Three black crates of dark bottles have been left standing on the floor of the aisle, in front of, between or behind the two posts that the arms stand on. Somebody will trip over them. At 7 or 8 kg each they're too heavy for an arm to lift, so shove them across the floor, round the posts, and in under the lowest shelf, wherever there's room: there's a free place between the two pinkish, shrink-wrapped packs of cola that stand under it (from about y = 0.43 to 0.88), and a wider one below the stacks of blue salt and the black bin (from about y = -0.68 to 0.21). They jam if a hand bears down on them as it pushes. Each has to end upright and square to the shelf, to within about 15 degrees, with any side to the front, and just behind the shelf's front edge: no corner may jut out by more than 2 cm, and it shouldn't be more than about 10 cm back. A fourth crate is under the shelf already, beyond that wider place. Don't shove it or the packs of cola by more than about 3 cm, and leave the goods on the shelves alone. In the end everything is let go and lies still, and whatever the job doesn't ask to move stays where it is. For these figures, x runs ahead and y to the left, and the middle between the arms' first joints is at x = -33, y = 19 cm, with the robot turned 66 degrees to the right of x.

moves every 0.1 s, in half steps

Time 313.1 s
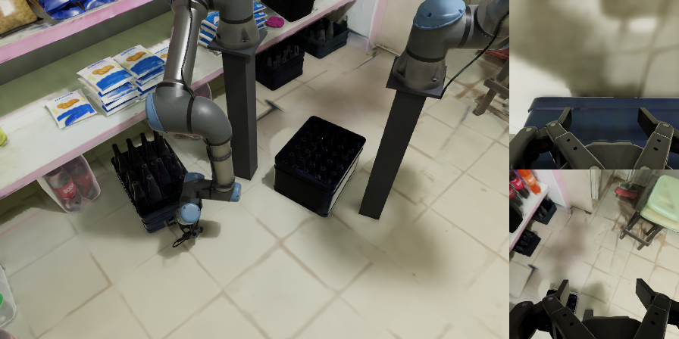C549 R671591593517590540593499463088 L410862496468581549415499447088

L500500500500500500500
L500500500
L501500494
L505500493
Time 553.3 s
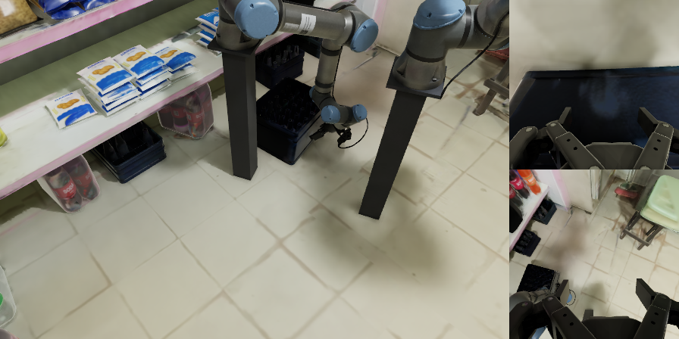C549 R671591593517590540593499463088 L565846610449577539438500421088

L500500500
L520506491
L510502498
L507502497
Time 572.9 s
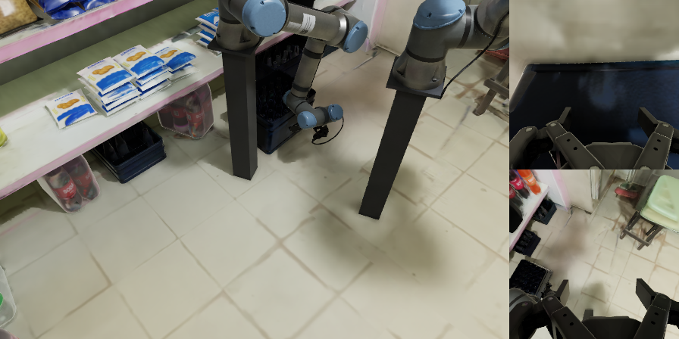C549 R671591593517590540593499463088 L543843622452571552427500432088

L510532504
L499516504
L491504507
L484492510
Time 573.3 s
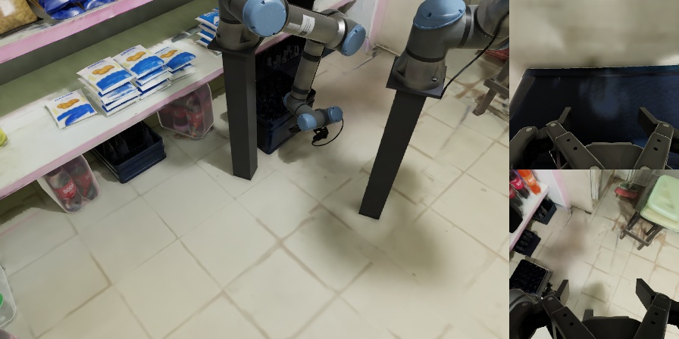C549 R671591593517590540593499463088 L542846623452571552427500432088

L486492512
L484490512500502500500
L486490510
L482490513
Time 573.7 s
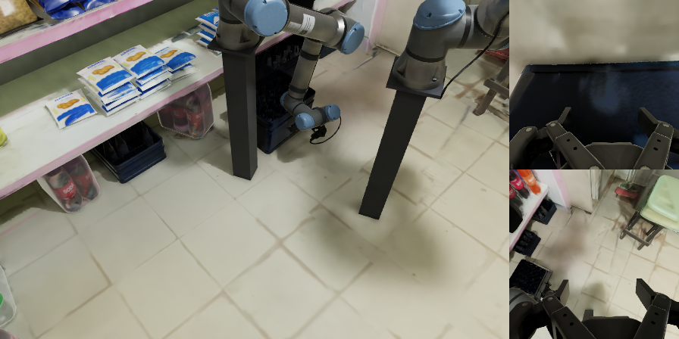C549 R671591593517590540593499463088 L540845624453572552426501432088

L482490513
L484492512
L500500500
L500500500500500500500
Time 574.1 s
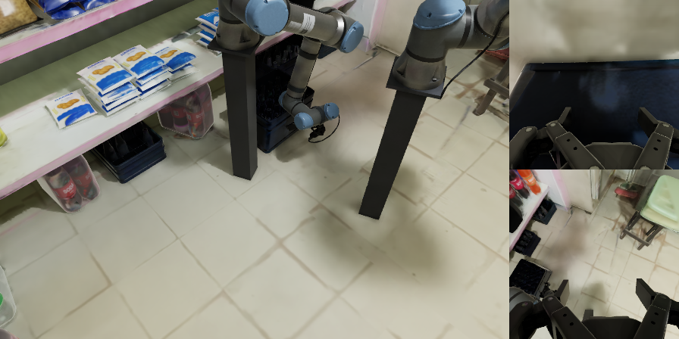C549 R671591593517590540593499463088 L539844625453572552426501432088

L514508486
L512506490
L509502497
hold
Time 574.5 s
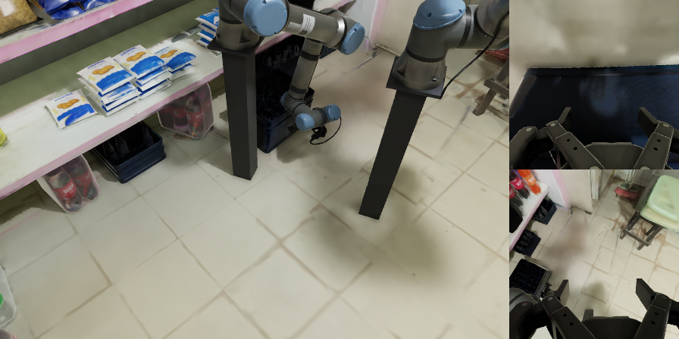C549 R671591593517590540593499463088 L541845624453572552426501432088

L497496506
L493492509502500502500
L488490512
L488490512
L488490514
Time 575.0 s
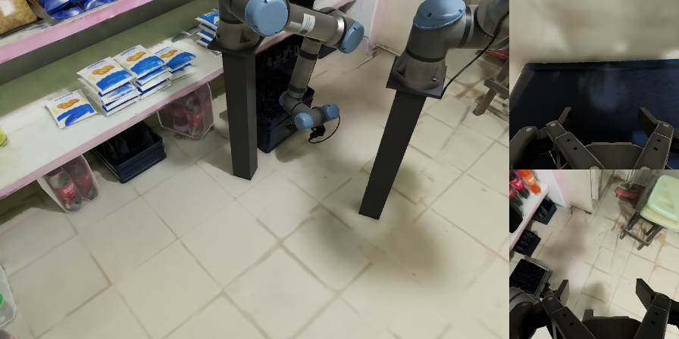C549 R671591593517590540593499463088 L539844625453571552426500432088

L488490514
L500500500
L500500500
L513510484
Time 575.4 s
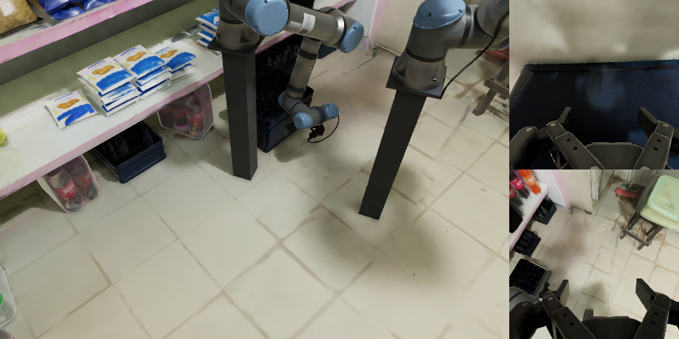C549 R671591593517590540593499463088 L539844625452571552426500432088

L511506494
L505504495
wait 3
L495496503
L491494509
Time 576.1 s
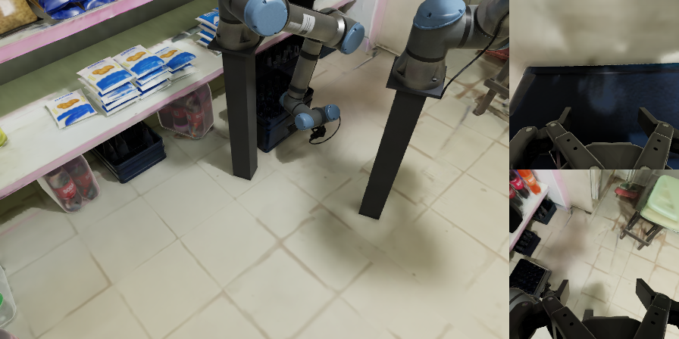C549 R671591593517590540593499463088 L539844624452571552426500432088

L486490512
L486490514
L486490512
L488490512
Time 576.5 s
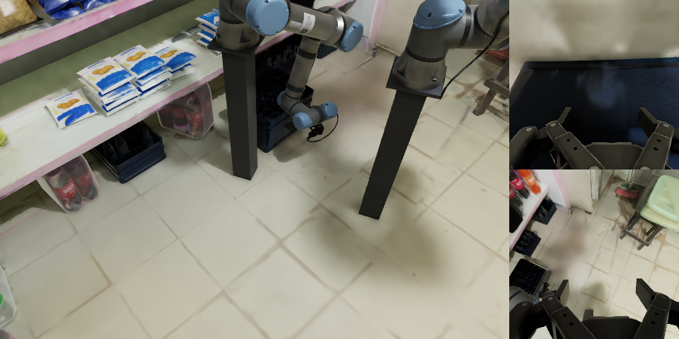C549 R671591593517590540593499463088 L537843626453571552426501432088

L500500500
L500500500
L506504487
L517510484
